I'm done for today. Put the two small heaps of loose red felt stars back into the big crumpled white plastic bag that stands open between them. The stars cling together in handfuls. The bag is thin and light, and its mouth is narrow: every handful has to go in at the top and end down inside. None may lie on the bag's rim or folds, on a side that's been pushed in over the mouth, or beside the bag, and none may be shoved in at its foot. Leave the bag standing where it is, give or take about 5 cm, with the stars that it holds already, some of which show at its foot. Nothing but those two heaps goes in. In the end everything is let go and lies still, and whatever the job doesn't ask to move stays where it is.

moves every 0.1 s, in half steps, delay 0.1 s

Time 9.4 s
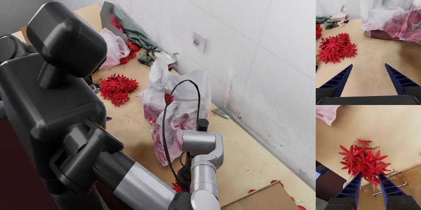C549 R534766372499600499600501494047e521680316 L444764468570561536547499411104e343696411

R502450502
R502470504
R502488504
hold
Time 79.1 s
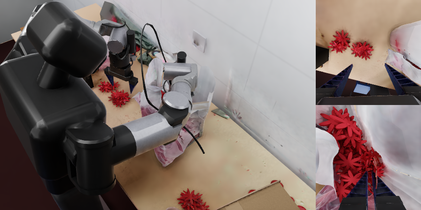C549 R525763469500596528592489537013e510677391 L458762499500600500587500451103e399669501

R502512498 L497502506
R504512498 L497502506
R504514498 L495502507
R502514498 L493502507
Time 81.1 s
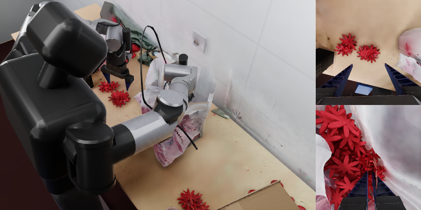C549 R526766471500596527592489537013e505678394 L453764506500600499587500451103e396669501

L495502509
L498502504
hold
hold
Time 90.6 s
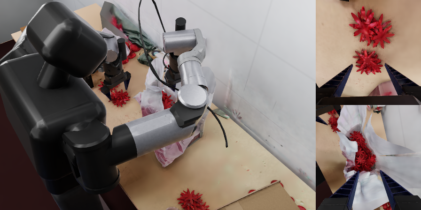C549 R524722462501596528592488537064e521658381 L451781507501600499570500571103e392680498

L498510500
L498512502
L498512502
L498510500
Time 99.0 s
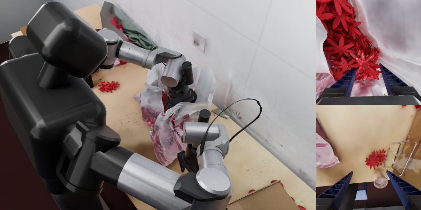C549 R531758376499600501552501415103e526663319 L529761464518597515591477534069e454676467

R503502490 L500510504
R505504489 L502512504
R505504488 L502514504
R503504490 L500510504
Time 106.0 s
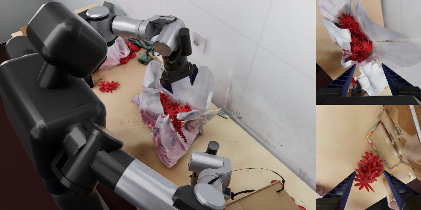C549 R536782366500600500480500402086e522674315 L525722460518597516591477534084e451658475

R496510500
R496510498
R496514498
R496516498
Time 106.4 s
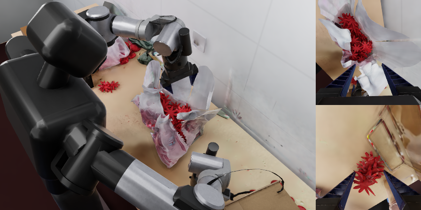C549 R536784366500600500480500402086e522675315 L525722460518597516591477534084e451658475

R498510500
R498510500
R496512500
R496512500
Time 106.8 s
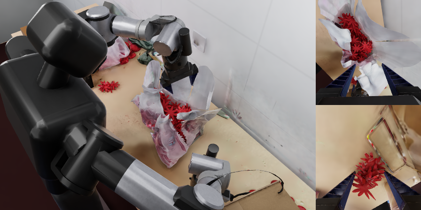C549 R536785366500600500480500402086e522676316 L525722460518597516591477534084e451658475

R496512498
R500500500
hold
R500498500
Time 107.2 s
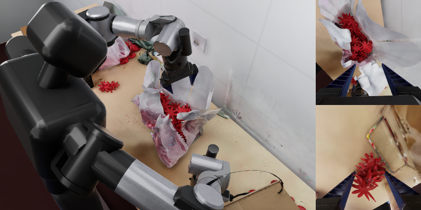C549 R536786366500600500480500402086e522677316 L525722460518597516591477534084e451658475

hold
R498500500500500500460
R498500500500500500460
R498500500500500500460
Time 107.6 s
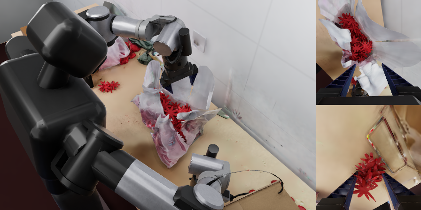C549 R536786366500600500480500402062e522676316 L525722460518597516591477534084e451658475

R498500500500500500460
R498500500500500500460
R500500500500500500460
R500500500500500500460
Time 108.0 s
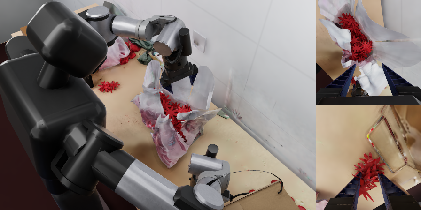C549 R536786366500600500480500402048e522676316 L525722460518597516591477534084e451658475

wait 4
R500478500
R500456500
R502444502
R500444504
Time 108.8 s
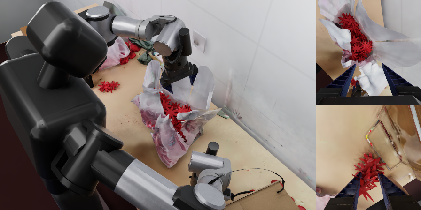C549 R536780366500600500480500402048e522673314 L525722460518597516591477534084e451658475

R500466504
R500488504
hold
hold
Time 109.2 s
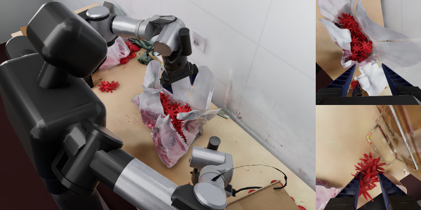C549 R536775366500600500480500402048e523669313 L525722460518597516591477534084e451657475

hold
R498460502 L490452499500502500519
R498422502 L478402500500504500519
R505404508 L452416524502522502511
R501406510 L424464545503542506500
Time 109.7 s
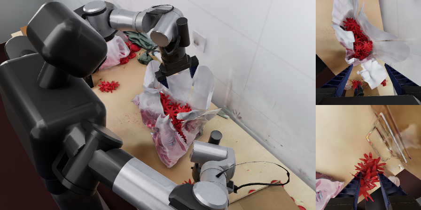C549 R535765366499600500480500402048e523663311 L521711461518597515593478530102e448653478

R502410522502490498490 L405494561501546508500
R503416532502480496490 L401498559499546508500e404484571
R502424546503466494490 L399502561501546508500e399480561
R503430554505456493490 L399502563503546508500
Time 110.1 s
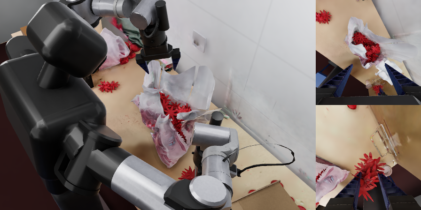C549 R536747370501600500490500401048e523656311 L502708473517598509599483496102e431650491

R500436564505454493490 L399504559501546508500
R500438566503454492490e520514540 L401504561499546508500
R498438570503452494490e520514546 L407518559499546508500
R500438570505454493490 L413532558501544508500
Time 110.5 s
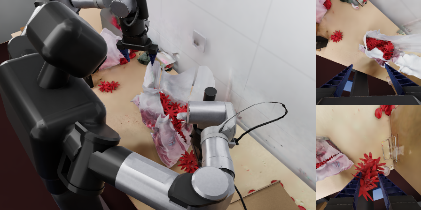C549 R535734382505600503524502403048e526655318 L481709486514599505592489461102e412649499

R502436568505454493490 L421554553501544508500
R500438568505454493490 L429570553501544508500
R500438568505454493490 L432582550501546508500
R500438566503454494490 L434588550499546510500
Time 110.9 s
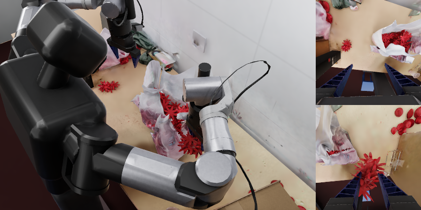C549 R536721395508599509556503417048e530655329 L466720497510600502573494432102e398651501

R500438566503456494490 L434590550499544510500
R498438568505456493490e505466554 L435590554501542510500
R496446571505454493490e501462554 L435592552501542510500
R495454573503454492490 L436594550501544508500
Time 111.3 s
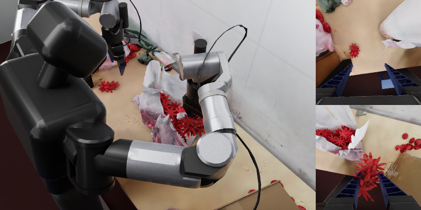C549 R535709409508599514580502441048e531651340 L454738508504600500544498410103e391656501

R489466575503456494490 L457608534501526506500
R487472578503456494490 L475620516500506504500
R483484580503454494490e490478563 L490576501
R482490584503454494490e486478564 L490524503
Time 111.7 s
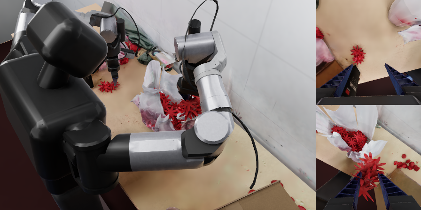C549 R533702425507598520596498472048e530647353 L447759513500600500529500404103e390663501

R481492582501456492490 L500498504
R480492586503456494490
R478494586503456494490
R481498582503456494490
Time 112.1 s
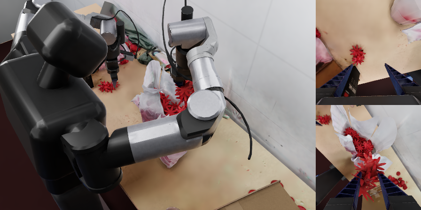C549 R528700442505597524600494506048e527645366 L446761513500600500529500404103e391664501

R483510574503456494490
R488520563503456494490
R489548553502474496490
R492570547
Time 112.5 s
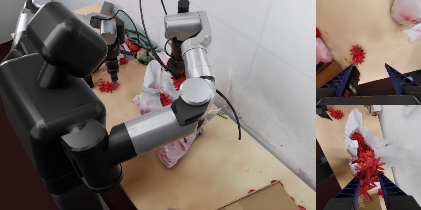C549 R525703457501596528593489536048e523647377 L446761513500600500530500404103e390664501

R495590529
R499596516
R501598510
R499598510
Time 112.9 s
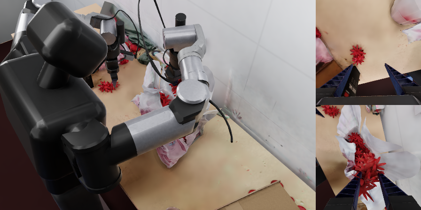C549 R524720463501596528592488537048e521655382 L446761513500600500530500404103e390664501

R499598512
R499598512
R499598510
R501598510
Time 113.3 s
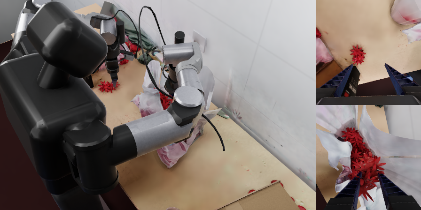C549 R524739466501596528592488537048e518665384 L446761513500600500530500404103e390664501

R501598510
R501596510
R500558504
R502520498e490518503
